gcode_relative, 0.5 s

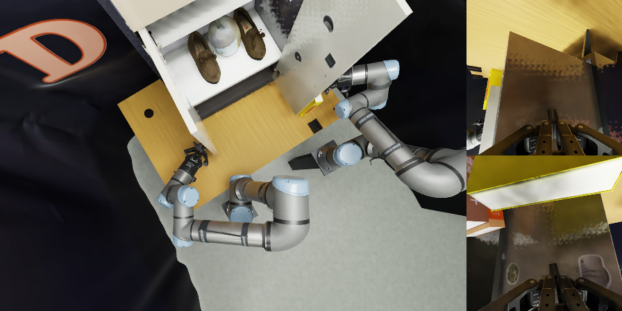R 388 -262 355, 47 77 -43, -85 52 0, 2. L 386 290 278, 47 -78 -42, 86 51 0, 5. Camera 204 233 1288, 7 -4 -100, -50 -87 0

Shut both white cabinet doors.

T1 G91 G1 X1.8 Y27.3 Z-0.1 A-0.2 B0.0 C-3.2 S0.0
T2 G91 G1 X2.1 Y-27.3 Z-0.3 A0.0 B0.0 C3.3 S0.0
